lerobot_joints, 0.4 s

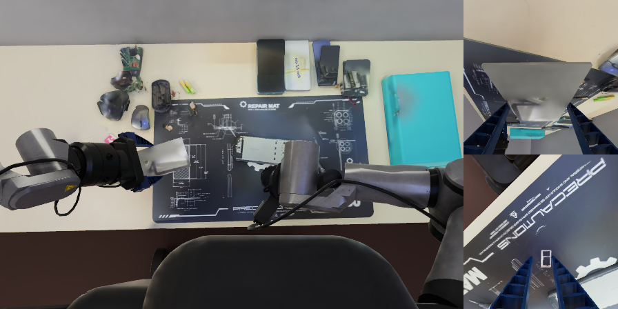R joints -49 -48 81 -112 132 -73 29, 230 -135 16, -2 -1 -100, 58 81 -2, 27. L joints -63 79 -101 -115 -104 -16 111, 290 189 82, 15 -43 -89, 95 32 0, 79. Camera 163 -6 898, 17 0 -98, 0 -100 0
{"right_j1.pos": -49.3, "right_j2.pos": -48.3, "right_j3.pos": 80.9, "right_j4.pos": -112.3, "right_j5.pos": 132.5, "right_j6.pos": -73.4, "right_j7.pos": 28.6, "right_grip.pos": 27, "left_j1.pos": -62.9, "left_j2.pos": 78.9, "left_j3.pos": -100.9, "left_j4.pos": -114.7, "left_j5.pos": -104.1, "left_j6.pos": -16.2, "left_j7.pos": 110.6, "left_grip.pos": 79}

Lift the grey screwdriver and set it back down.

{"right_j1.pos": -51.6, "right_j2.pos": -62.3, "right_j3.pos": 85.6, "right_j4.pos": -124.6, "right_j5.pos": 140.4, "right_j6.pos": -67.1, "right_j7.pos": 10.4, "right_grip.pos": 36, "left_j1.pos": -65.7, "left_j2.pos": 62.3, "left_j3.pos": -96.1, "left_j4.pos": -108.1, "left_j5.pos": -105.5, "left_j6.pos": -25.0, "left_j7.pos": 109.4, "left_grip.pos": 72}
